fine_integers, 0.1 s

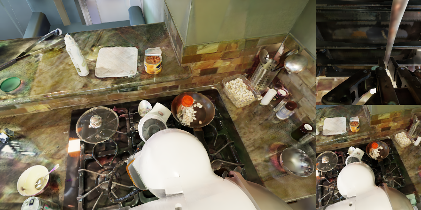R 586 17 77, 56 0 -83, 0 100 0, 13. Camera 155 50 814, 58 -10 -81, -18 -98 0
58572,1668,7650,-58,25494,-10,1260

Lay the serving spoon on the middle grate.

58482,1603,7877,-68,25502,-2,24
